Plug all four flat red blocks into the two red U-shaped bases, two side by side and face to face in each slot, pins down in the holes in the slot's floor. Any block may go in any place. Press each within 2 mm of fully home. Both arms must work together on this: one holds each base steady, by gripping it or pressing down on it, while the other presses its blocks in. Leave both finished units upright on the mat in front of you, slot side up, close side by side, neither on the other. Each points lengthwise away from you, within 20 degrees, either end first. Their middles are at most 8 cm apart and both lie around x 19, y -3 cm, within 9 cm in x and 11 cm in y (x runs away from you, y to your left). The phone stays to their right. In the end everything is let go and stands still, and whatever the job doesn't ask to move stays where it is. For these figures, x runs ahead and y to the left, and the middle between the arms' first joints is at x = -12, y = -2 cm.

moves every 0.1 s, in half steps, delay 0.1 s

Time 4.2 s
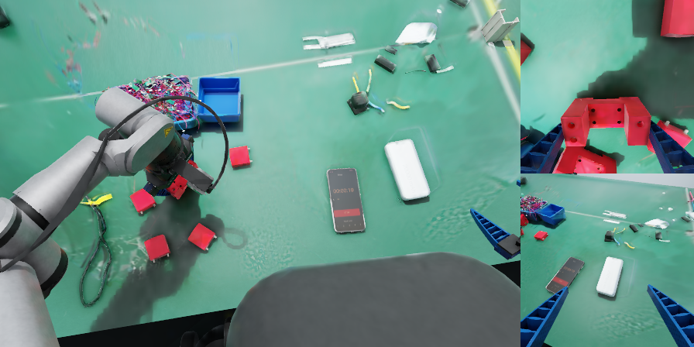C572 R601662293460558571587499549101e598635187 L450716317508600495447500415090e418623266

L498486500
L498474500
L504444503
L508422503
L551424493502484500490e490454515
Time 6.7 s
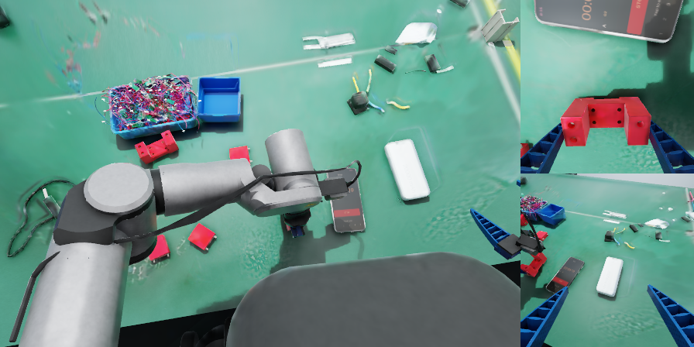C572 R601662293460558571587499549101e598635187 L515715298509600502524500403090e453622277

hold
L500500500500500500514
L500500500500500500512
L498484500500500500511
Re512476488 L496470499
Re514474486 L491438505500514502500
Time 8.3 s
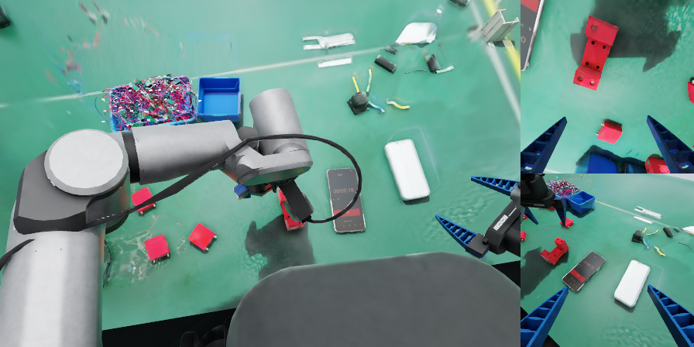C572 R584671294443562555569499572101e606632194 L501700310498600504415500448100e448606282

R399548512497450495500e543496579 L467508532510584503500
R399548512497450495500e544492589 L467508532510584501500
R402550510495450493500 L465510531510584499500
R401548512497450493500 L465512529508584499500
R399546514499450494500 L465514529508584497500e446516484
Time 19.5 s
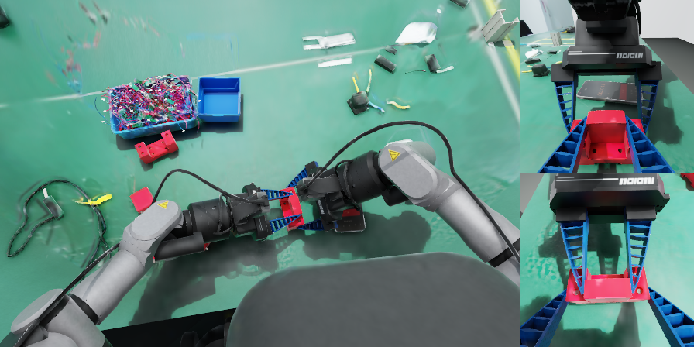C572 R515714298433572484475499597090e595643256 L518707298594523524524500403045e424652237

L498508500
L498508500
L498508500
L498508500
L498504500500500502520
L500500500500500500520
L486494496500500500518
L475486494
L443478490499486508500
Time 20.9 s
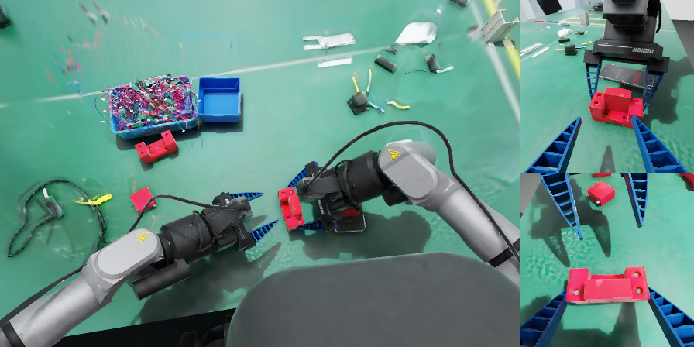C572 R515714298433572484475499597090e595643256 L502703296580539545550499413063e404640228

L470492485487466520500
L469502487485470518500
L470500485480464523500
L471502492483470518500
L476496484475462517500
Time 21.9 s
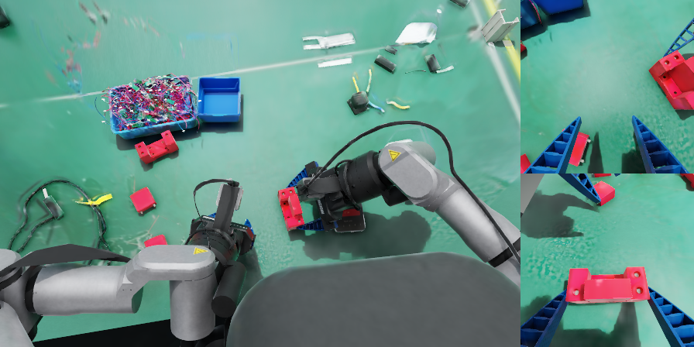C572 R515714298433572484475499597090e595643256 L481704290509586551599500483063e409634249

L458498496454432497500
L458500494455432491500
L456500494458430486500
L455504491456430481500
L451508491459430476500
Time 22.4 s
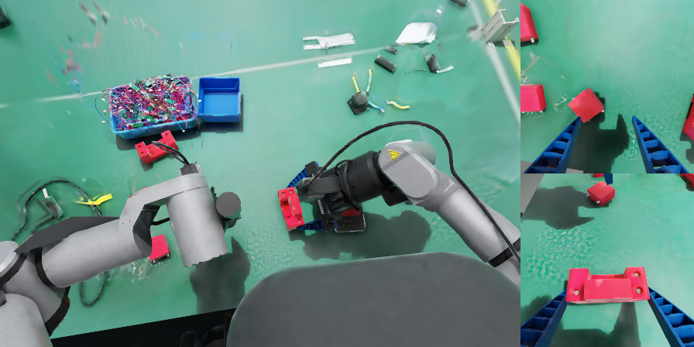C572 R515714298433572484475499597090e595643256 L470704287496599510590499544063e413635252

L451508493464428472500e453482465
L455518489470438473500e455486459
L460526494477448474500
L477532493486470484500
L488534498494490497500
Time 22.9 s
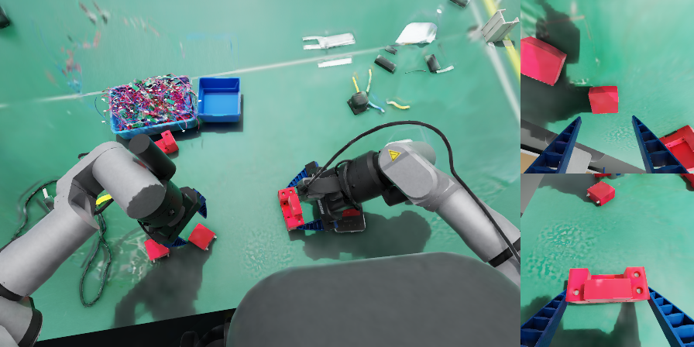C572 R515714298433572484475499597090e595643256 L460709285521597487555500583063e405634244

L500520500
L502508498
hold
hold
L502510498
L505520497500500498500
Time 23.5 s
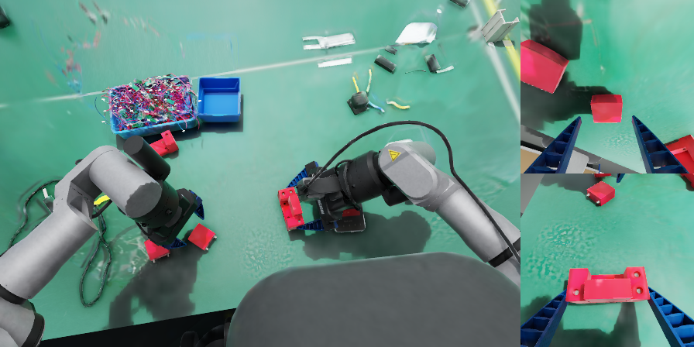C572 R515714298433572484475499597090e595643256 L460712285522597486553500585063e406635242

L503534496
L501544496
L501536496
L501524496
L500512498
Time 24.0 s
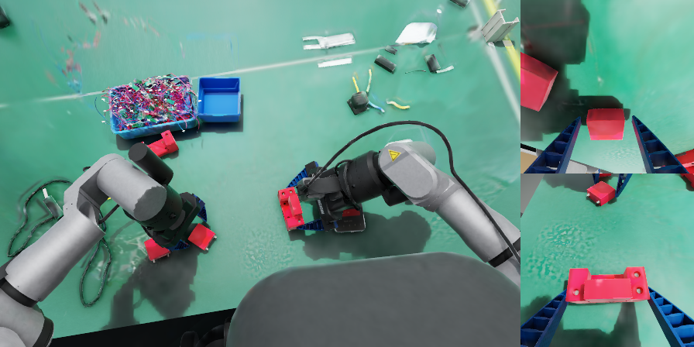C572 R515714298433572484475499597090e595643256 L460720284522596486553500585063e407637242

L500504498
hold
hold
L500502498500500500460
L500502498500500500460
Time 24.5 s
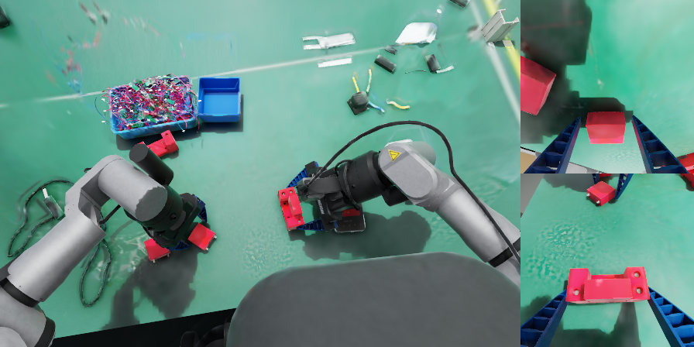C572 R515714298433572484475499597090e595643256 L460721284523596486553500585058e408638242

L500502498500500500460
L500500500500500500460
L500500500500500500460
L500500500500500500460
L500490500
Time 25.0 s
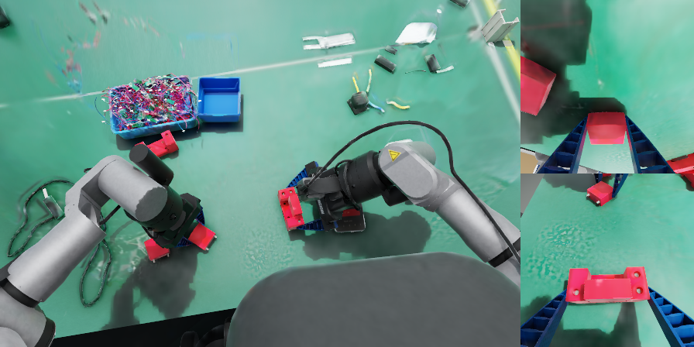C572 R515714298433572484475499597090e595643256 L460721284522596486553500585045e408638242

L500478500
L502450502504506503490
L505428507507512507490
L524434516522536515490
L537450522535558523490
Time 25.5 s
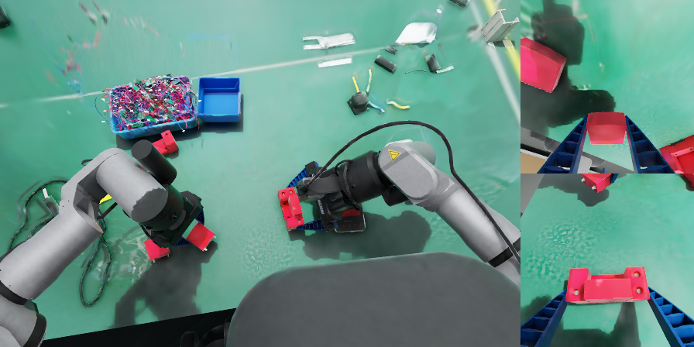C572 R515714298433572484475499597090e595643256 L461711284517598488560499580045e406635243

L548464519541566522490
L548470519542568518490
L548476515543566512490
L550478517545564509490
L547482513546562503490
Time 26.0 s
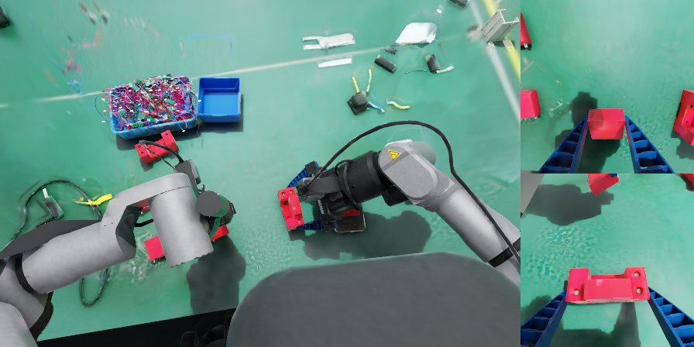C572 R515714298433572484475499597090e595643256 L472703290503598522594490532037e409633250

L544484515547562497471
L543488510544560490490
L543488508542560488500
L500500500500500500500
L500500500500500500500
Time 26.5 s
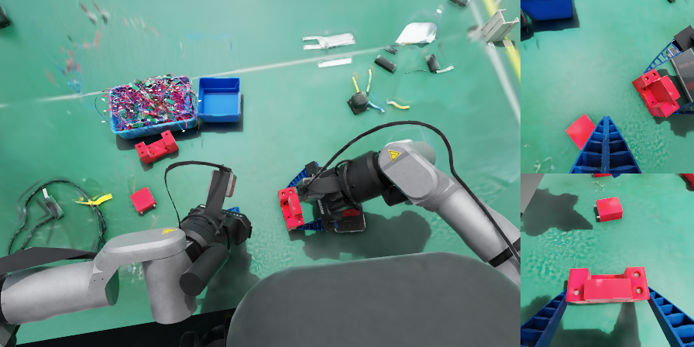C572 R515714298433572484475499597090e595643256 L483699293525584549596483480000e402630244

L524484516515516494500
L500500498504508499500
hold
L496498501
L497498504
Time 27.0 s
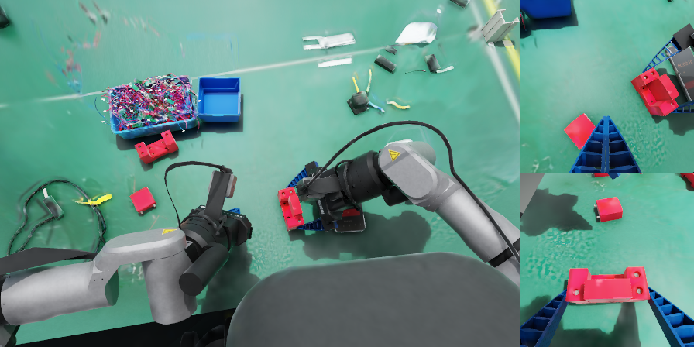C572 R515714298433572484475499597090e595643256 L485698294528582550595482475000e402630244

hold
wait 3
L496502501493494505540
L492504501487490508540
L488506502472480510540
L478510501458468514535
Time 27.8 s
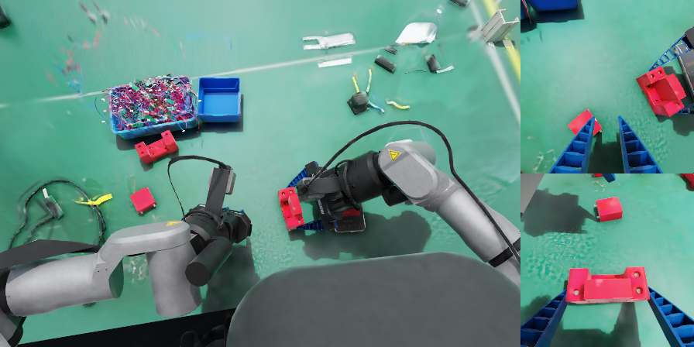C572 R515714298433572484475499597090e595643256 L483700293522587544597485483035e405630248

L477508507448462513522
L476508509442458510510
L472510510441454505500
L475514506439454499500
L477528505448460496500
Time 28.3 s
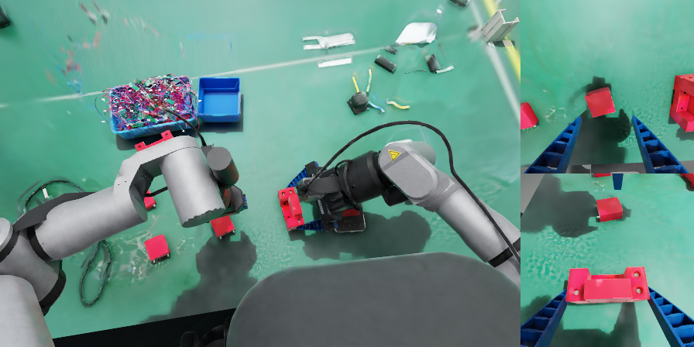C572 R515714298433572484475499597090e595643256 L476703293506600499597495524063e416629260

L481538503458464494500
L490538499476480497500
L498534500492494499500
L505520497
L499510494
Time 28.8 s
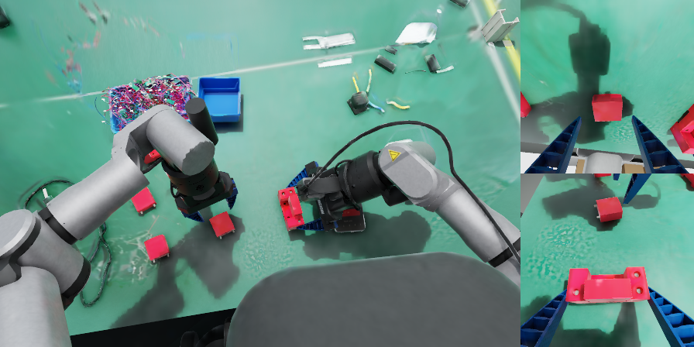C572 R515714298433572484475499597090e595643256 L472711294511597477590500543063e422631263

L501504496
L501504496
L501504496
L501504496
hold
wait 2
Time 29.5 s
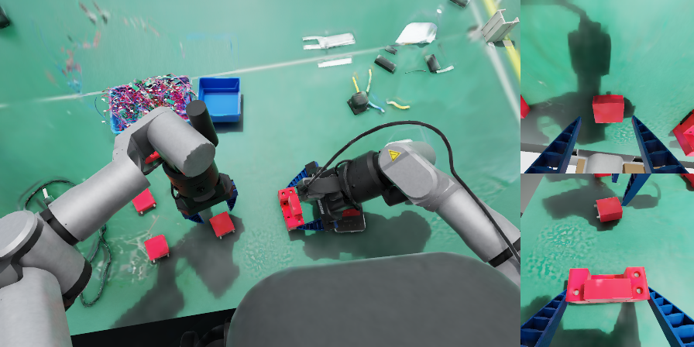C572 R515714298433572484475499597090e595643256 L472712293511596476590500543063e422631263

hold
L502508498
L503518496
L501532496
L500542498
L500534498
L498522498
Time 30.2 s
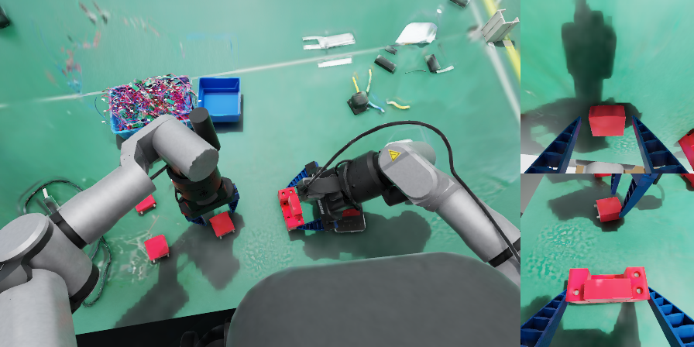C572 R515714298433572484475499597090e595643256 L473719293511597476590500543063e424633262

L498510500
L498504500
hold
hold
L500500500500498500460
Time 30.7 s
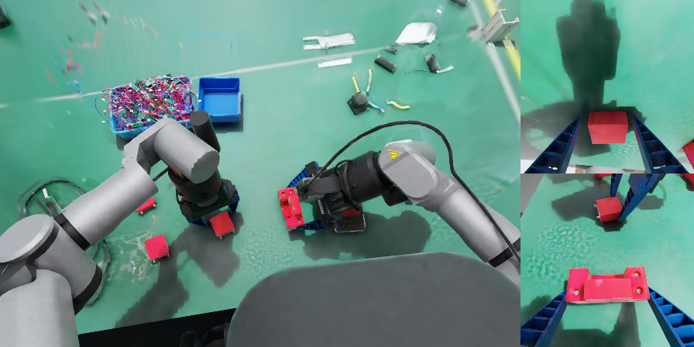C572 R515714298433572484475499597090e595643256 L473721293511596476590500543063e425634262

L500500500500498500460
L500500500500500500460
L500500502502500500460
L500500502502500500460
L500500500500500500460
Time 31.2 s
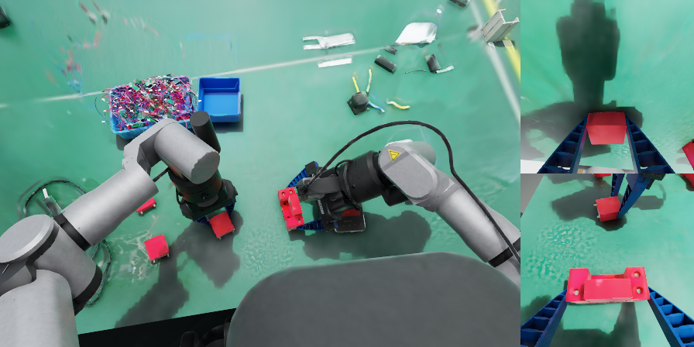C572 R515714298433572484475499597090e595643256 L473721293511597476590500543045e425634262

L500488500
L498476500
L503446505506506501490
L509426507514512502490
L525432512534536503490
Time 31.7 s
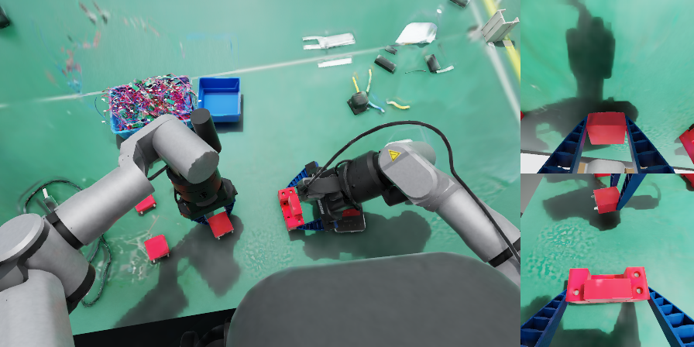C572 R515714298433572484475499597090e595643256 L473714292510597478591500541045e422632262

L532450513552556504490
L541464508559564498490
L539470508558562492490
L540478502555560486490
L540482500554558480490
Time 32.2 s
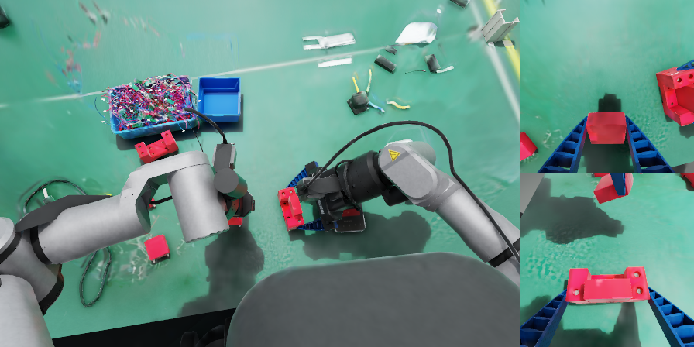C572 R515714298433572484475499597090e595643256 L483702297512597522599490490045e413628258

L539484498548556473490
L537486497543554468490
L535488499540552463490
L535490499536552459490
L530494500526546459490
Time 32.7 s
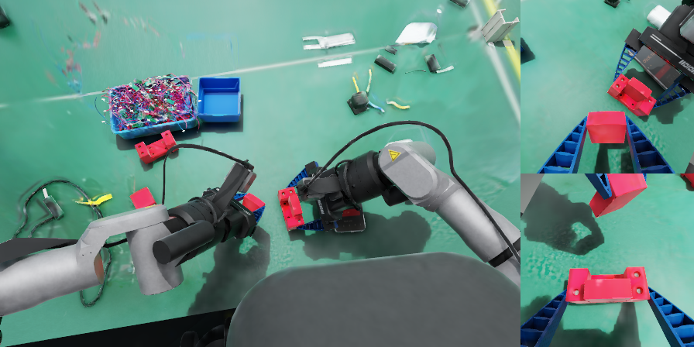C572 R515714298433572484475499597090e595643256 L496696298556571542574479436045e400625245

L516498502514528474490
L517496509514526474490
L520492503511522477490
L521498505510526473490
L540490502510538459490
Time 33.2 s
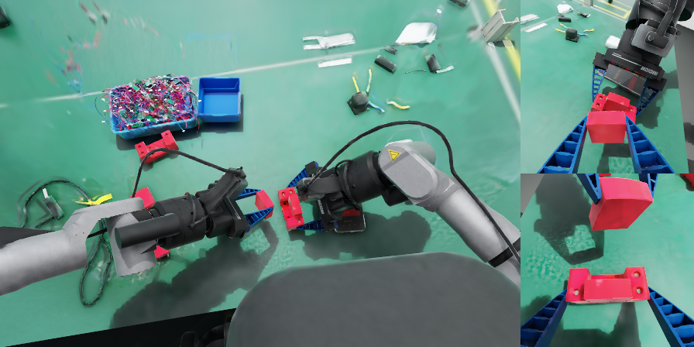C572 R515714298433572484475499597090e595643256 L502694298583545532547473416045e400619251

L540506504507534469490
L540516504503522480490
L534516501501510490490
L524516501
L512508498e507518493
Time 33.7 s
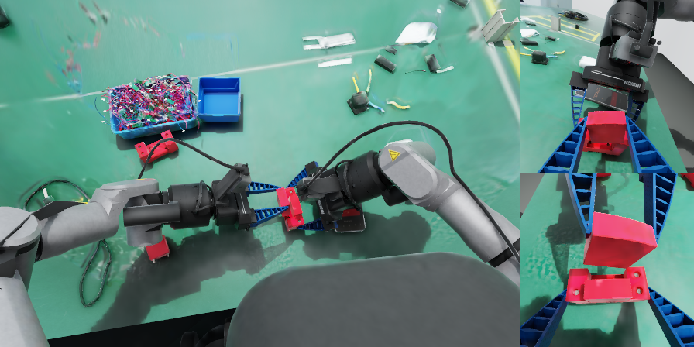C572 R515714298433572484475499597090e595643256 L511696299595525516524469408045e414625262

L504502499e499512492
hold
hold
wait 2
L502506500
L504514501502500498490
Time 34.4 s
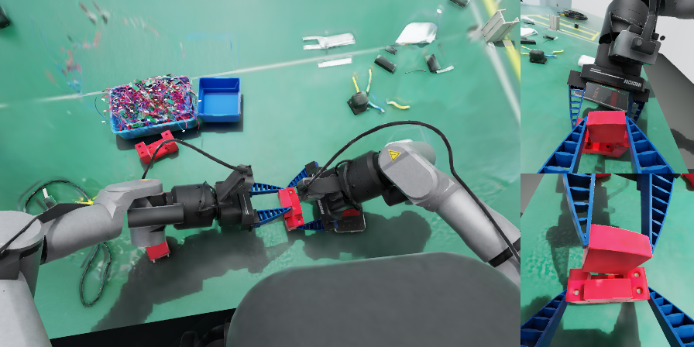C572 R515714298433572484475499597090e595643256 L511697299595525516523469408045e414627261

L506516499
L507516497
L506510499506500501490
L504508499512500502490
L505504497520500505490
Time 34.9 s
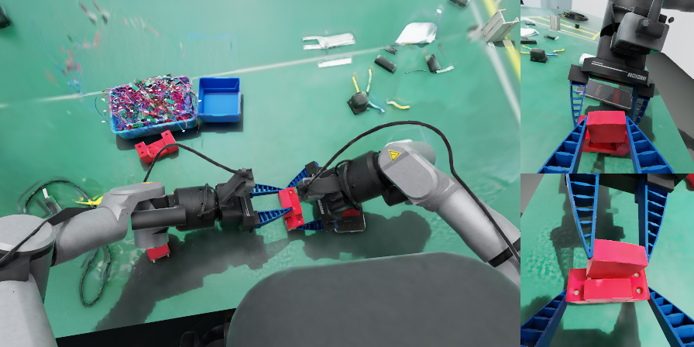C572 R515714298433572484475499597090e595643256 L512700300595525517524473407045e416630260

L505504495525500506490
L503502494525500506490
L503504492525498506490e485520467
L503508494520498505490e490520470
L503510496512498502490
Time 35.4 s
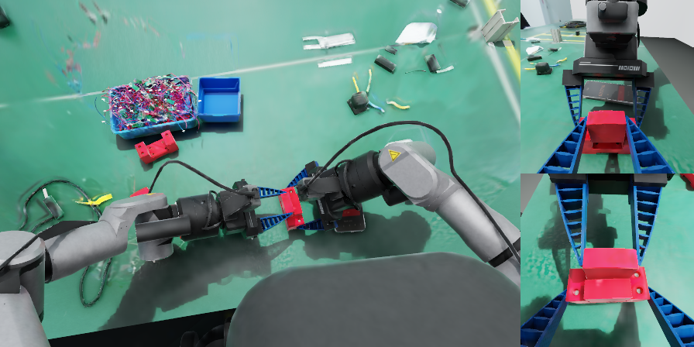C572 R515714298433572484475499597090e595643256 L513701298594526522524495403045e413633255

L505510497508500501490
L507512497
L504512499
L504510499
L502512498
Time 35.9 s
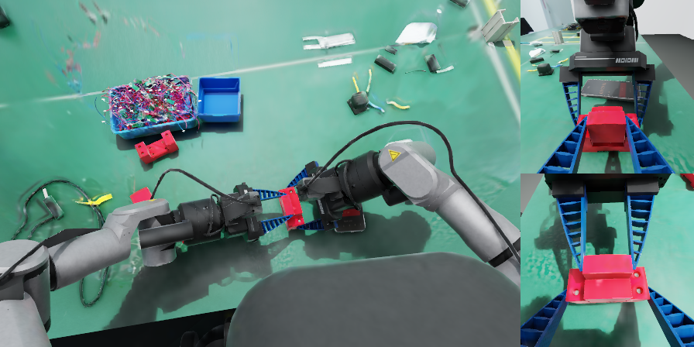C572 R515714298433572484475499597090e595643256 L513704297594525524525500403045e414636252

L502512498
L500514498
L500516498
L500516498
L500516498
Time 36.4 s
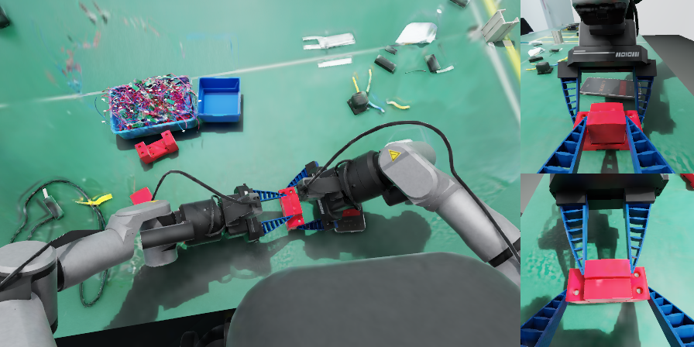C572 R515714298433572484475499597090e595643256 L513706297594525524525500403045e416637252

L500512498
L500508500
L500506500
L500506500
L500506500
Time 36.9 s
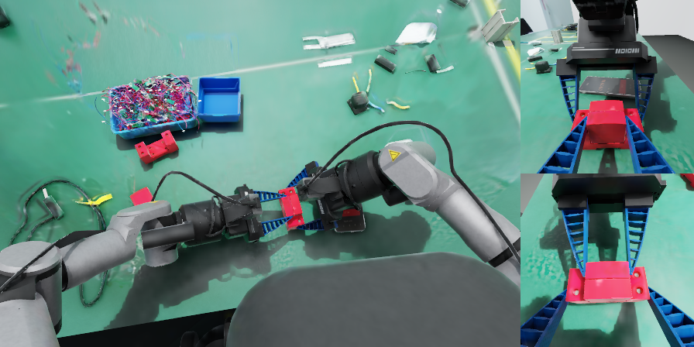C572 R515714298433572484475499597090e595643256 L514707297594524524524500403045e417638252

L500506500
L500506500
L500506500
R500500500500500500514 L500504500500500502540
R500500500500500500512 L500500500500500500540
R508492501500500500511 L486490496500500498540
R516484504 L475482492500500498533
R535466511 L439472499499490506518
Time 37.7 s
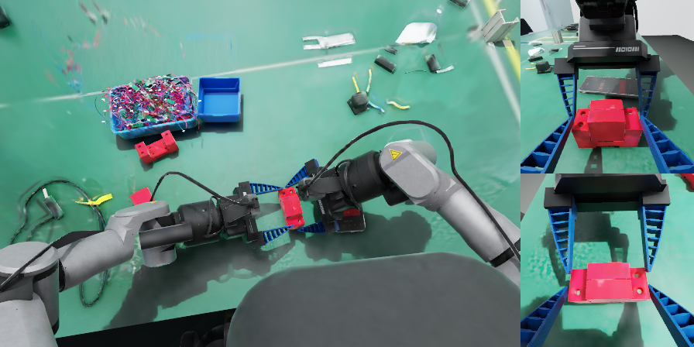C572 R516713298433572483475499597100e596642256 L512706297594524524525500403088e414637251

R549452513 L412462505496478512508
R564446519 L395468529491456521500
R574444519 L397478544486442528500
R572454517 L402480550480434527500
R566464516 L403480555476432525500
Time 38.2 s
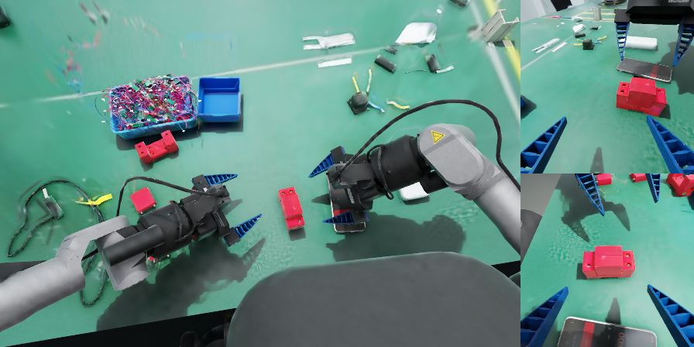C572 R530701301433572483475499597100e604635256 L488701304574544551556501417100e398630236

R547478509e528464502 L405482555473430520500
R533486509e523468505 L406482559473430518500e535548469
R518496505 L410482562471430516500e535534525
R505500505 L415480566470434514500
L421480567469434508500
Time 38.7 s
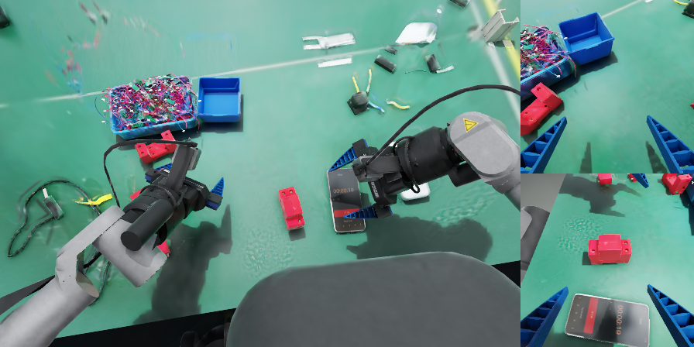C572 R538696303433572483475499597100e610629256 L462700318523572565594500467100e404640224

R501500504 L417484567467432505500
R501500504e507484509 L417486567466432499500
R501500504e507482509 L419488569467432493500
R504502503 L427498560471440492500
L440508552475450490500
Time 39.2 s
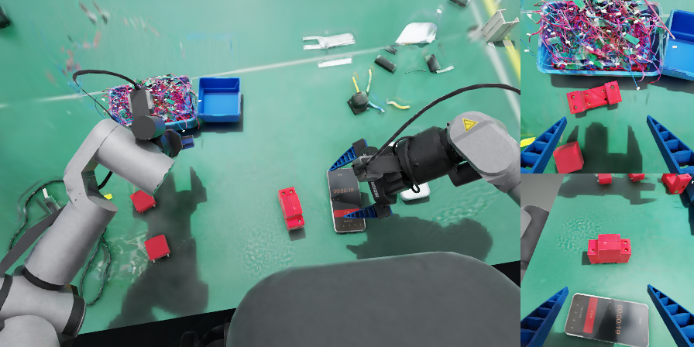C572 R538696303433572483475499597100e611627257 L439699333488590541596500529100e416641247

L470522528487472494500
L496524514498492498500
L506520501
L502508498
hold
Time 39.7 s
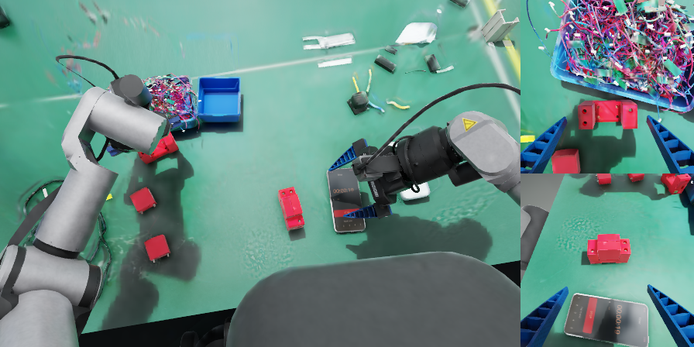C572 R538696303433572483475499597100e611627257 L433703338485594531589500545100e422639256

hold
L504508499
L504516499
L505532497
L505542497
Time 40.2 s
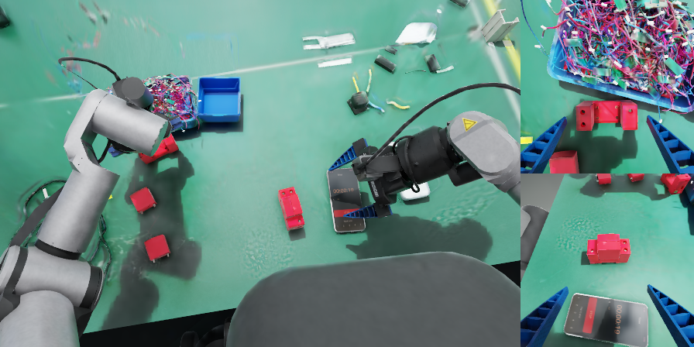C572 R538696303433572483475499597100e611627257 L433705338485594531589500545100e422639255

L503546496
L503542496
L502530498
L502520498
L500508500
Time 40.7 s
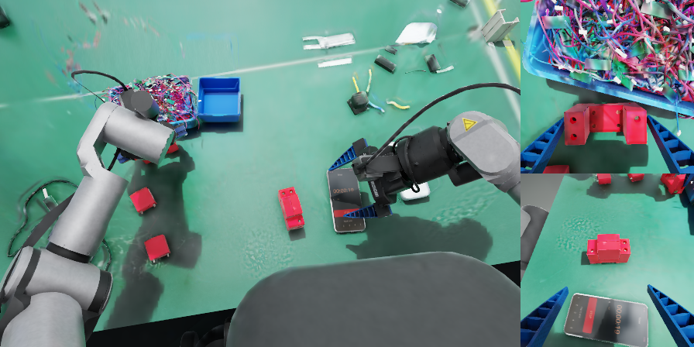C572 R538696303433572483475499597100e611627257 L434715338485594531589500545100e424641255

hold
hold
hold
L502502498498500500460
L502500498498500500460
L502498500500500500460
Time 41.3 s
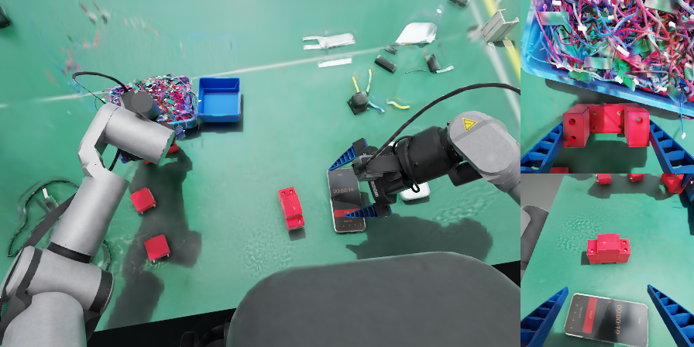C572 R538696303433572483475499597100e611627257 L433716337485594531589500545090e425641255

L502498502500500500460
L500498502500500500460
L500488500
L500476500
L500448502500502500490
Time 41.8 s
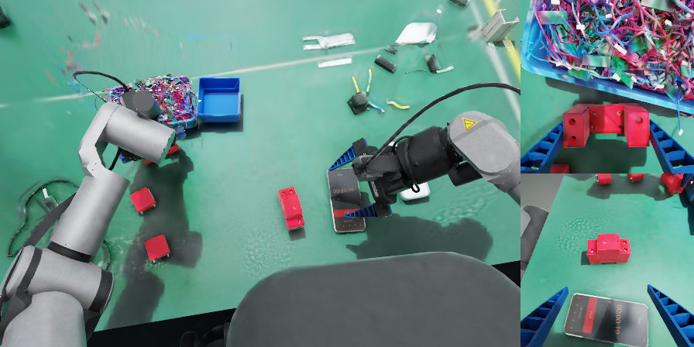C572 R538696303433572483475499597100e611627257 L434714337485594530590500544090e424641255

L500424502
L534424487504528499490
L566440463504552499490
L581470443500564500490
L583484441500566502490
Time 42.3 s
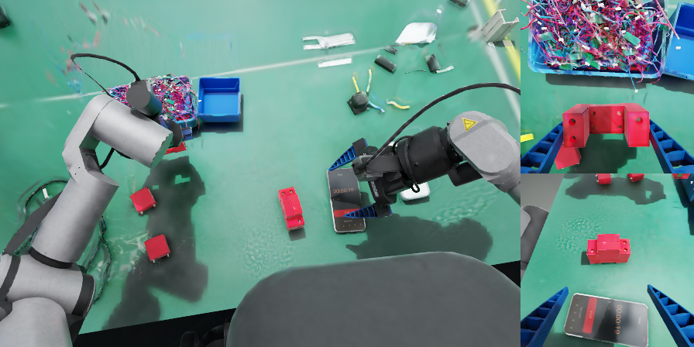C572 R538696303433572483475499597100e611627257 L444699332494594534598499520090e419639252

L586494440500566500490
L586496440500566500490
L586500440500568500490
L587502442500568500490
L586506440500566500490
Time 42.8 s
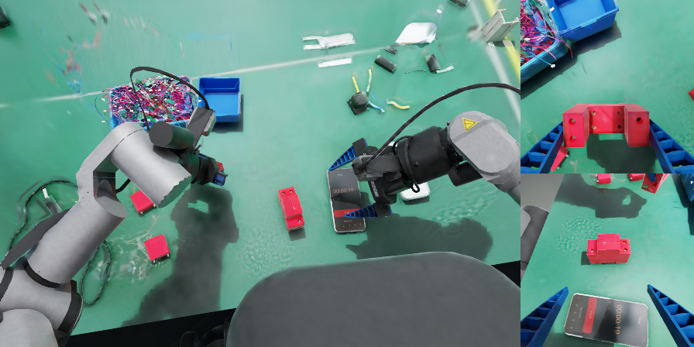C572 R538696303433572483475499597100e611627257 L467698317514594531591500458090e415640249

L587504442500566500490
L589506442500568500490
L591508443500568498490
L585516446500562498490
L580524451500558500490
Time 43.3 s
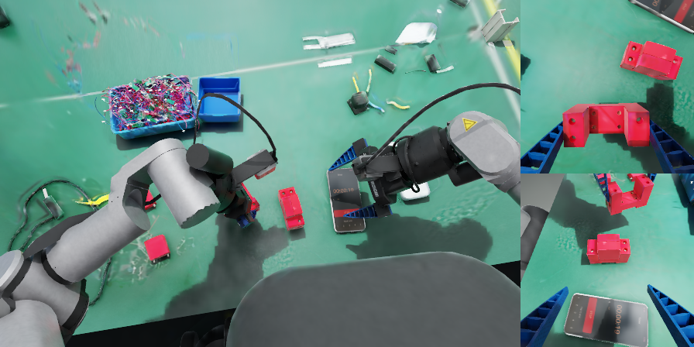C572 R538696303433572483475499597100e611627257 L490700301530594517550500413090e418640251

L558540464500544500490
L540550476500528500490
L516554488500512502490
L507550495
L498536498
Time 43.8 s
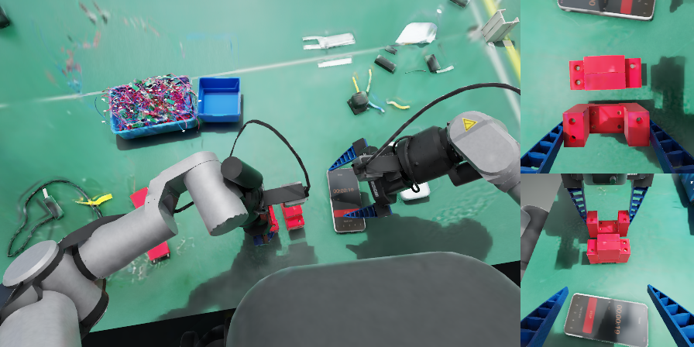C572 R538696303433572483475499597100e611627257 L501711294534594508523500403090e425642254

L498524498
L500510500
L498504500
hold
hold
